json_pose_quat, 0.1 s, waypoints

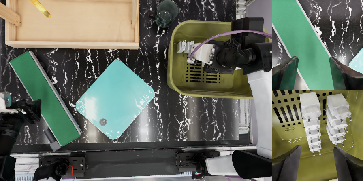R 432 -344 165, 20 -7 -98, 97 -11 21, 52. L 290 354 169, 81 0 -59, 0 -100 0, 51. Camera 313 0 741, 1 -4 -100, -2 -100 4
{"right": {"position": [0.432, -0.344, 0.165], "rotation": [0.092, 0.743, 0.661, 0.053], "gripper": 0.052}, "left": {"position": [0.290, 0.354, 0.169], "rotation": [0.000, -0.891, -0.001, -0.453], "gripper": 0.051}}

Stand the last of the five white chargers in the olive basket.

{"right": {"position": [0.428, -0.353, 0.219], "rotation": [0.104, 0.819, 0.547, 0.136], "gripper": 0.056}, "left": {"position": [0.291, 0.354, 0.169], "rotation": [0.000, -0.891, 0.001, -0.455]}}
